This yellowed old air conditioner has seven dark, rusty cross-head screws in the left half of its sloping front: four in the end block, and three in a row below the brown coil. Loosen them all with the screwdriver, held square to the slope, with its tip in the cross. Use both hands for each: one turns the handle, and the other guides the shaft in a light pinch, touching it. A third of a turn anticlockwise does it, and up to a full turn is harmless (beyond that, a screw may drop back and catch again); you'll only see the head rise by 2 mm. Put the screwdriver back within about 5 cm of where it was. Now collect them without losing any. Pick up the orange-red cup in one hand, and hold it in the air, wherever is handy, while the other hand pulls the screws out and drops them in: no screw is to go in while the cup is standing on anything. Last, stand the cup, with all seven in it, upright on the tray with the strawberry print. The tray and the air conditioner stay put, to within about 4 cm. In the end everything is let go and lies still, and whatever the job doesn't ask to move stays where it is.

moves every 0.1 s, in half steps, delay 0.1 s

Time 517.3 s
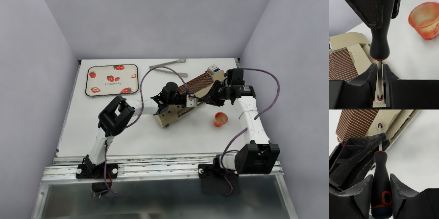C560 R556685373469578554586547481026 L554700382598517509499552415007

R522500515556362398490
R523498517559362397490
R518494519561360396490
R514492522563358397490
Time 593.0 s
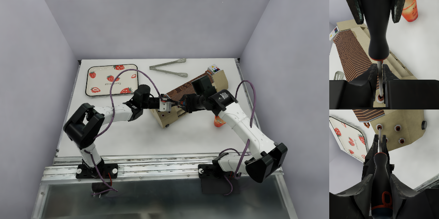C560 R525677363475584549513553416026 L522693372598517509499552414005

L502498496
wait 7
R500504500 L501502498
R500508500498500499490 L500504500
R500510500 L499506502
R500512500 L499508502
R499514502 L499510502
R498516504 L498510504
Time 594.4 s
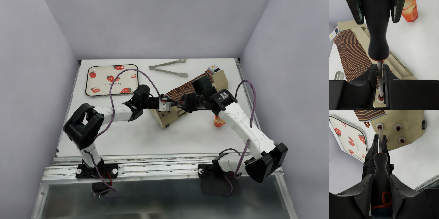C560 R525677362475584549513553416026 L522693372598516509499552415005

R498516504 L497512505
R497518505 L499514506
R498516504 L496518509
R500512504 L496520509496496505500
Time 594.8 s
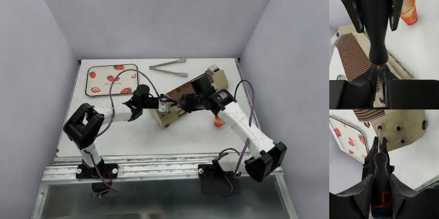C560 R524677363475584549512553416026 L523692371599514507498553415005

R500512504 L496520509496496505500
R500512504 L496520509496496505500
R500512504 L496520509496496505500
R500512504 L496520509496498505500
R500512504 L496520509496498505500
R500512504 L497520507496498505500
R501512503 L497518507496498505500
R501510503 L497518507496498505500
R501510503 L497516505
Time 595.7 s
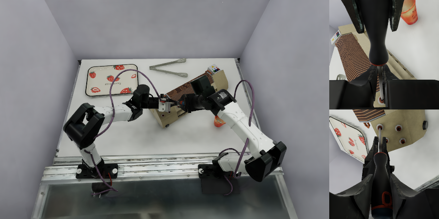C560 R524678363475584549512553416026 L522692371599514507498553415005

R501510503 L497514505
R502506501 L498512504
R502506501 L498512504
R502506501 L498512504
R502506501 L498512504
R502506501 L498512504
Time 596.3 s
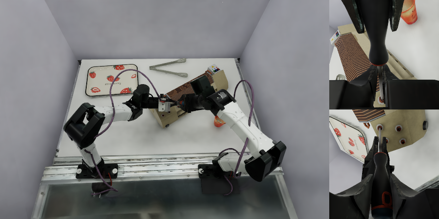C560 R524678363475584549512553416026 L522692371599515506498553415005

R502506501 L498512504
R502506501 L499512502
R502506501 L499510502
R502506501 L499510502
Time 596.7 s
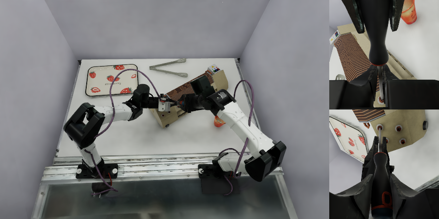C560 R524678363475584549512553416026 L522692371599515506497553415005

R502506501 L499510502
R502506501 L499510502
R502506501 L499510502
R502506501 L499510502
R502506501 L499508502
R502506501
R502506501 L500498496
R502506501 L501496494
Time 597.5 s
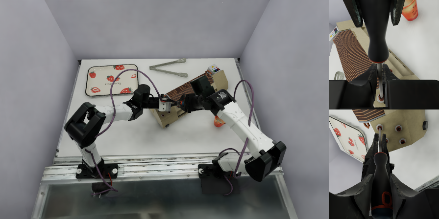C560 R524678363475584549513553416026 L522694372598517508498552415005

R502506501 L500496496
R502506501 L500496496
R502506501 L500496496
R502506501 L501496494
R502506501 L500496496
R502506501 L500496496
R506510496512460479490 L500496496
R513512491525420456490 L499496497
R520512496536394435490 L500496496
R523510502542386423490 L499496497
R524504505546380415490 L501494498
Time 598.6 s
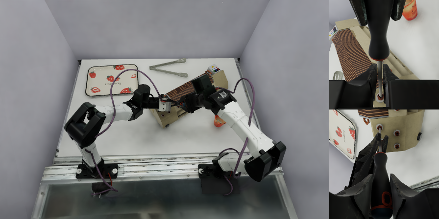C560 R525678363474582552545558432026 L522695372598517508498552414006

R525502507550376411490 L501494498
R527498513554374406490 L501494498
R526496516556374403490 L502494496
R524496520559374402490 L502494496
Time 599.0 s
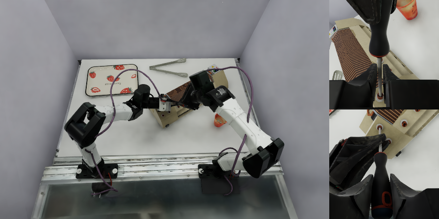C560 R525678364471578555589544485026 L522695373598517508498551414006

R522492523561374401490 L502494496
R519490526562374403490 L502494496
R515488529564376404490 L502494496
R511486529564376404490 L502494496
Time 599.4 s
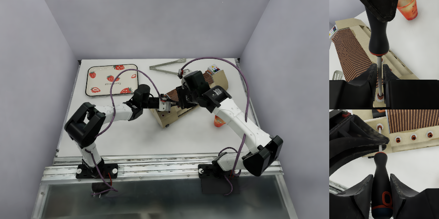C560 R525678364466576555587503550026 L522695373598517508498551414006

R506486529566376405490 L502496496
R502486525569376408490 L502496496
R498486523570374411490 L502498496
R495488520565380417490 L501498494
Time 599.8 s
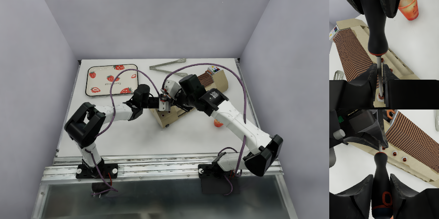C560 R524677364461576552534459585026 L522694373598517508499552414006

R492490516562386423490 L500498496
R497494512546418444490 L502498496
R501500507532446464490 L502498496
R504502506512484488490 L502500496
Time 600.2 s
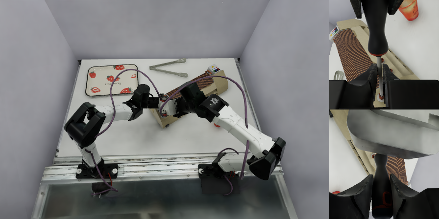C560 R524678363459577549474438574026 L522694373598516508499552414006

R509506504501508503490
R511504501496516505490 L501498498500500500529
R515504496495514502490 L499500497500500500529
R519498493496512500490 L500498500500500500521
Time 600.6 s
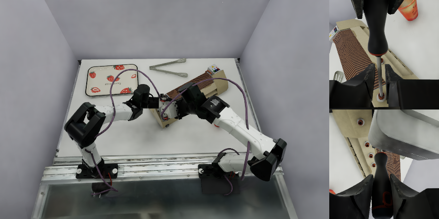C560 R524678363459577549470437572026 L522694373598517508498552414023

R521490488496510498490
R522486486494516504490 L501496503
R522480486492524512490 L500496504
R521482483482550529490 L502494505503498499500
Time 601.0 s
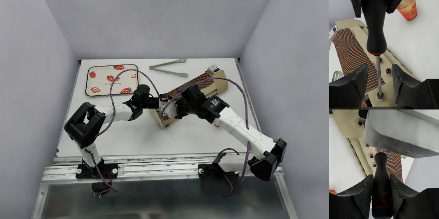C560 R524678363459576550472438573026 L522694372598517508498551414034

R520482481473574545490 L506494505
R517484477462598559490 L512494503503496497500
R514486474455612569490 L515494505503494497500
R510490469450622576490 L515496500504494495500
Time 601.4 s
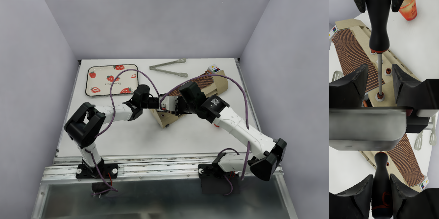C560 R524678362460575553507445583026 L522694372598517508498551414034

R508494464445626580490 L517496497504494495500
R505496460441630585490 L512500492504494495500
R502498457440630587490 L508508488503492497500
R496492465443634590490 L504514482503492499500
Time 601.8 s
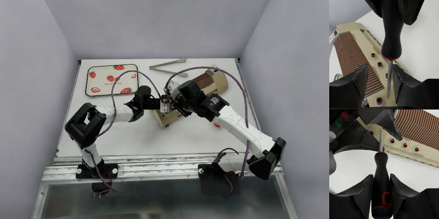C560 R524679359465575556560472575026 L524694371598515508498553415034

R494484471446636592490 L504502486504492495500
R492478479450636594490 L503496488507490494500
R493478481453634593490 L503494488507492494500
R498480486455626587490 L504496486505494494500
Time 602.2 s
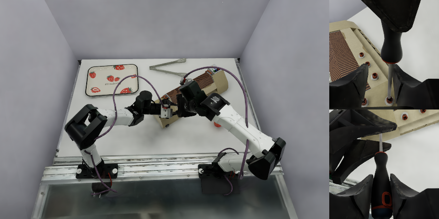C560 R524682354472580553595516526026 L524698365598518507497551414034

R500480491460618583490 L504496486504496495500
R506480501473588563490 L500496491503496497500
R509478504484560543490 L497496492
R508476510502526521490 L492494498
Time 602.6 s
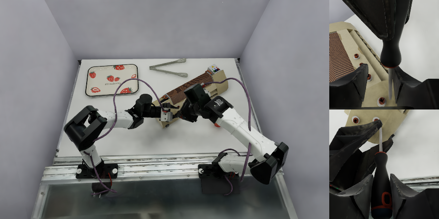C560 R524685351475583549581546464026 L524699362598518506496551414034

R509478513511502505490 L486494502
R508478510515494500490 L490496507503496497495
R508476510514496502490 L493496510503494497495
R507474510514498504490 L498496508503496497495
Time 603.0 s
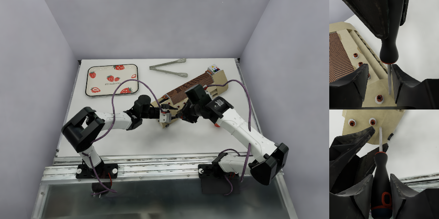C560 R525686351476584549579546460026 L523699360598518506496551414032

R507474508511500505490 L500494509503496497495
R507472508511502505490 L500494509503496497495
R507472508511502505490 L500494509503496497495
R506472505509502504490 L500492509503496497495
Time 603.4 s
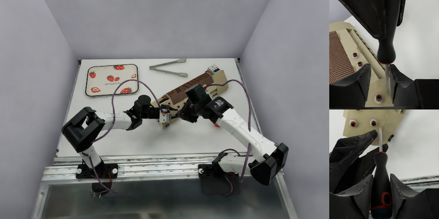C560 R525686352475584549580546461026 L523699360598518506496551414025

R506474505509502504490 L500492509503496497495
R507476503509502504490 L501494507503496497495
R505478503507500503490 L499496506501496498495
R503484503 L498502504500498500495
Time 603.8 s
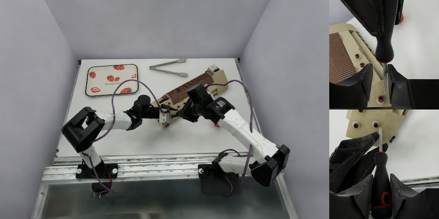C560 R525684352475582552579548462026 L523698361598516506497552415019

R500492504 L499506502499498502495
R498496504 L497506501499498502495
R497496501 L497506501
R497498501 L499506502
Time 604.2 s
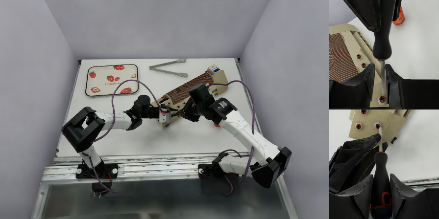C560 R526683353474581553578550463026 L523698361599516507498553415013

hold
hold
hold
L501502498497502501495
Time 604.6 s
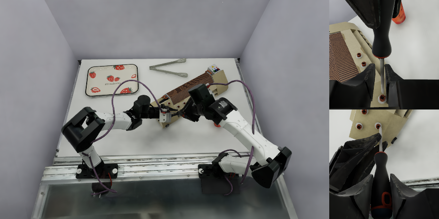C560 R526683353474581553579550463026 L523698361598516508499553415012

L501502498497502501495
L501502498497502501495
R499502497 L501500498500502500495
L500502500500500500495
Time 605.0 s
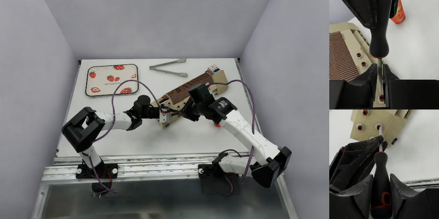C560 R526683353474580554578550463026 L523698361598516508498553415006

hold
L500502500500500500508
hold
hold
hold
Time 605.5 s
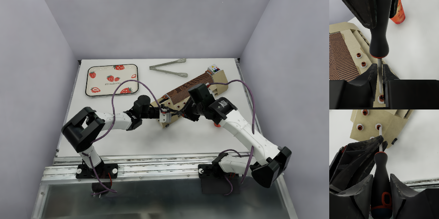C560 R526683353474581553579550463026 L523698361598516508498553415006

hold
R496504498 L498502499
R495504497 L496502498
R493504497 L494502499
R494504499 L492502498
R494502499 L494500499
R495500497 L494498499
R495498497 L496496500
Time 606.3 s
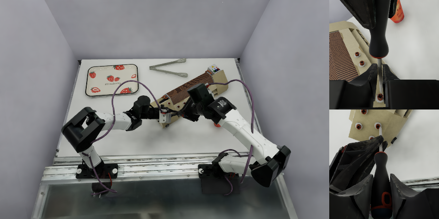C560 R525683353474581552579549463026 L522699361598517508498552415006

R496498498 L496496500
R496498498 L496496500
R496498500 L496496500
R497498501 L497496503
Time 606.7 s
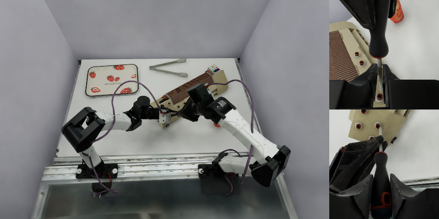C560 R525684353475581552579549462026 L522699360598517508498552415005

L497496503
L498496504
L498496504
L499496502
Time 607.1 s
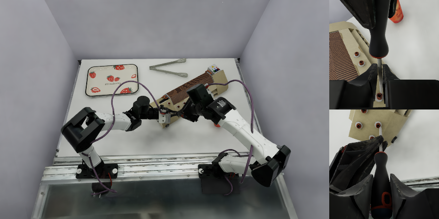C560 R525683353475581553578549462026 L522699360598516508498552415005

L499496502
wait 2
R500498500
R500498500 L500496500
R497496501 L499496502
R497496501 L497494501
L500496500
L500496500
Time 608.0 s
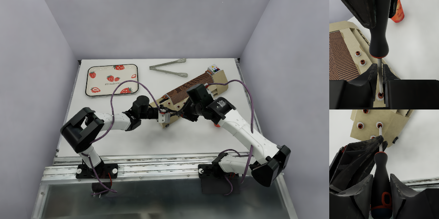C560 R525683353474581553578550463026 L521699361598516508498552415005

hold
hold
hold
hold
hold
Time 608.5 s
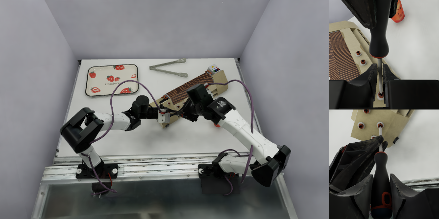C560 R524683353474581553578550463026 L521698361598516508498553415006

hold
hold
hold
R502506501 L502504501
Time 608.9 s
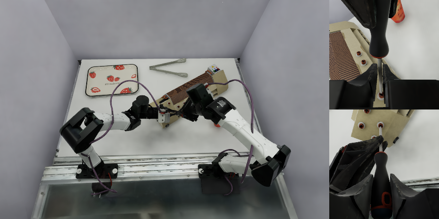C560 R524683353474581553578550463026 L521698361598516508498553415006

R500508500 L499506502
R500512500498502499490 L499508502
R500514500 L498510504
R499516502 L497512505
R498518504 L497514505
R498518504 L497514505
R498520504 L498514504
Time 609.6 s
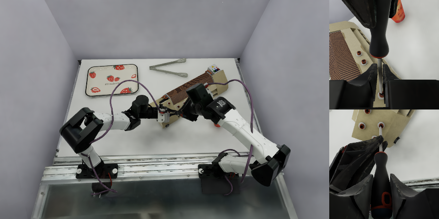C560 R524683353474581553578550462026 L521698361598516508498553415006

R498518504 L501514503
R498518504 L501514503
R500516504 L502514501
R501516503 L502512501
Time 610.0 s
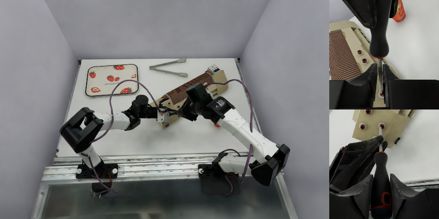C560 R524683354474580554578550462026 L520698362598516508499553415006

R501516503 L503512499
R499516502 L502512501
R499516502 L500512500
R499516502 L500512500
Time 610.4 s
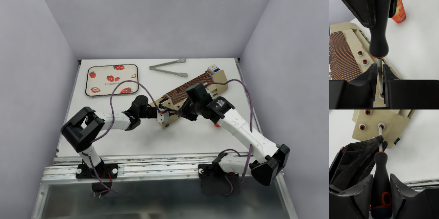C560 R524683354475580554578550462026 L521698362599515508499554416006

R499516502 L498512499
R499516502 L498512499
R500512500 L499510497
R499510497 L498508495
R500508496 L499506493
R501506494 L498506490
R501506494 L500506491
R501506494 L500506491
R501506494 L498506490
R501506494 L497506492
R503506495 L497506492
R503506495 L498506495
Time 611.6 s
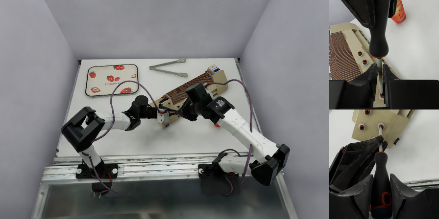C560 R524683353475581553578549462026 L521699361599514507498554416005

R502504496 L497502497
hold
hold
hold
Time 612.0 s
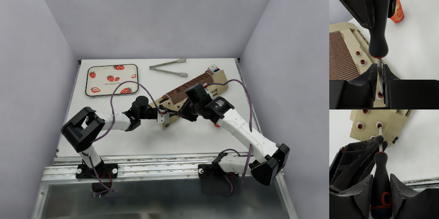C560 R524684353475581553578549462026 L521699361599515507498553415005

hold
hold
hold
hold
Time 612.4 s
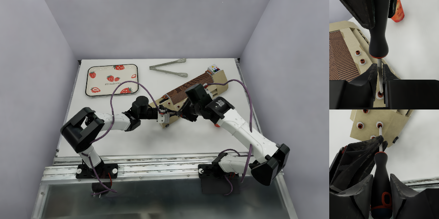C560 R524683353475581553578549462026 L521699361598516508498553415005

hold
hold
R501500503
L500498500
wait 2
R501502503 L498500504
R500504504 L498502504
R500506504 L497504505
R499508506 L497506505
R497510505 L497506505
R497510507 L497506505
R495510506 L497506505
R497510507 L497506505
R495510506 L497506505
R497510507 L498506504
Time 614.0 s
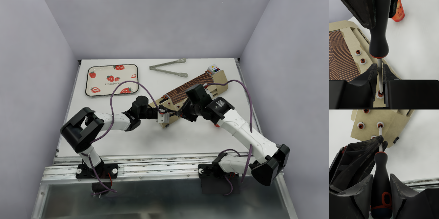C560 R524684353474581553578550462026 L520699361598516508498553415006

R497510505 L499506502
R497508505 L499506502
R497508505 L499506502
R498508504 L499506502
R498506504 L499506502
R498506504 L499506502
R498506504 L501506503
R498506504 L501506503
R498504504 L503506503
R498506504 L503506503
R498506504 L503506503
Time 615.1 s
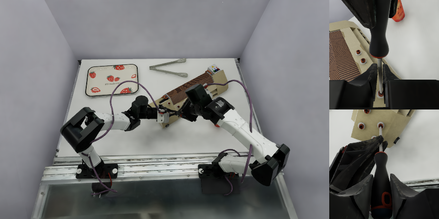C560 R524684353474581553578550462026 L520699361598516508498553415006

R498504504 L503506503
R498504504 L503504503
R498502504 L503504503
L503504503
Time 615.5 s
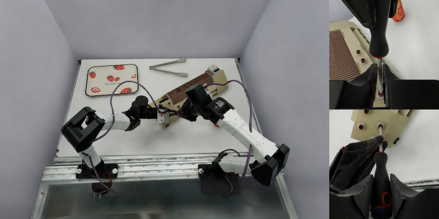C560 R524684353474581553578550462026 L520700362598516508498553415006

L504500502
hold
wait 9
R505502503516462481490
R514504504530422459490
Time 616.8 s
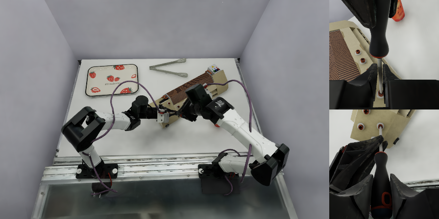C560 R524684354474581553579549463026 L520700362598516508498553415006

R522504510540398437490
R525504514546392424490
R523500517552386416490 L499498497500500500508
R521494521557382410490 L499496497
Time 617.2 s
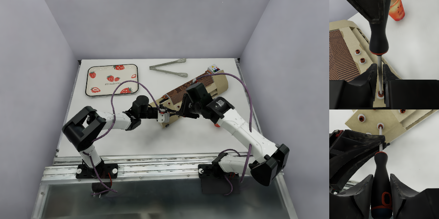C560 R525684354468578554594532509026 L521700362598516508498553415006

R518490524561380405490 L497496497
R516488527562378403490 L500494496
R511484529564378404490 L500494496
R506482529566376405490 L500494496
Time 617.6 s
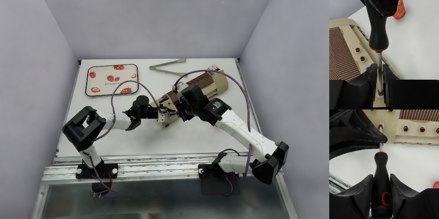C560 R525684354464576553575490566026 L521701363598517509499552415006

R503482528568376406490 L501492494
R499482526569376408490 L501494494
R494484522570374411490 L500494491
R491486520569372413490 L500494491
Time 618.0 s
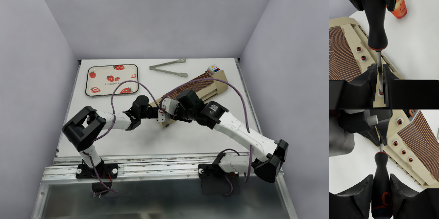C560 R524684354461578550511450586026 L521701363598517510500552415006

R486486516570368416490 L500494491
R482486511570366416490 L501494489
R481490507565374422490 L502496492
R479494502559382430490 L501496494
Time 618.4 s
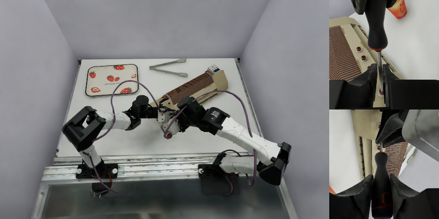C560 R524684353461579546442440554026 L520700363598517510500552415006

R489496504542418451490 L500496496
R496498505527450471490 L500498496
R499498506510484492490
R504500506500506504490
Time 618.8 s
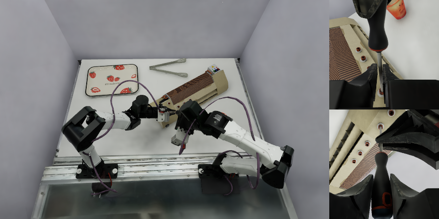C560 R524685353463581546414451516026 L520700363598517509499552414006

R508500502497512505490 L499498497501502498529
R513500500497512503490 L499498497501502498529
R516494494497510503490 L499498502501500498521
R518486489497508501490 L502492510
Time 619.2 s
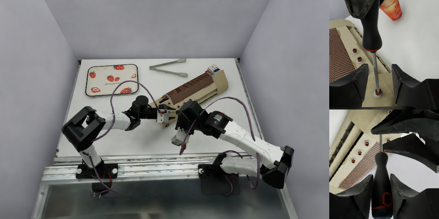C560 R524685353462581546414451516026 L520701361598517506496551414034

R518480489496516509490 L501492512503494499500
R520478490493524515490 L501492512503494499500
R522480490480552533490 L503492512503494499500
R522480490471578548490 L504494515503494499500
